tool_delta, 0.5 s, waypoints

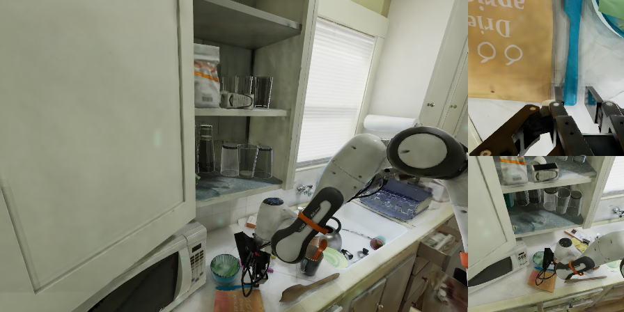R 116 662 588, -10 99 -2, -16 1 99, 26. Camera 688, 1 27 96, 100 -5 0

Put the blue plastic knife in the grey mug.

R502500513499499500499
